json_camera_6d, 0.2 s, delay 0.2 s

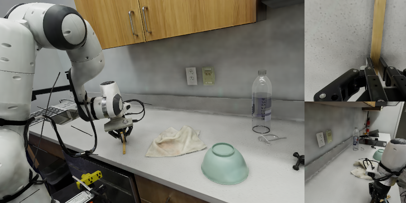R -156 211 1000, 14 86 49, -97 21 -9, 15. Camera 506, -17 -93 -32
{"arm": {"position": [-0.156, 0.211, 1.000], "rotation": [0.175, 0.461, -0.870, -0.974, 0.209, -0.086], "gripper": 0.015}}

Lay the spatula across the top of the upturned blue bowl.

{"arm": {"position": [-0.158, 0.198, 0.992], "rotation": [0.176, 0.460, -0.870, -0.974, 0.212, -0.085], "gripper": 0.000}}
